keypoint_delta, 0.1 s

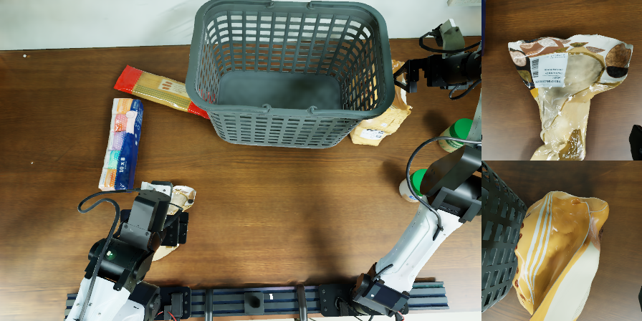R 410 694 473, -32 83 45, 95 24 22, 119. L -193 782 161, -1 87 49, 100 2 -3, 101. Camera 894, -1 93 36, 100 1 0

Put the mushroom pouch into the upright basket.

R497507508498498497497503495 L504490503500496502509500502
